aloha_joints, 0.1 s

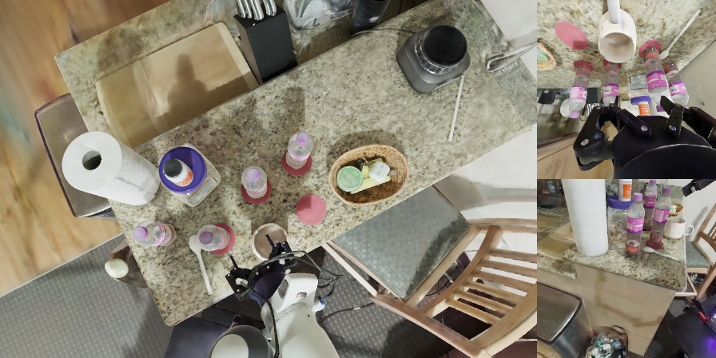R joints -21 -39 20 -151 68 128 -86, 465 117 215, 50 55 -67, -71 70 4, 86. Camera 487 80 1079, 16 5 -99, 28 -96 0
[-0.371, -0.682, 0.350, -2.628, 1.188, 2.230, -1.498, 0.99]

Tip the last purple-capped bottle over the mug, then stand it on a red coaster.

[-0.310, -0.842, 0.404, -2.722, 1.228, 2.285, -1.383, 1.00]
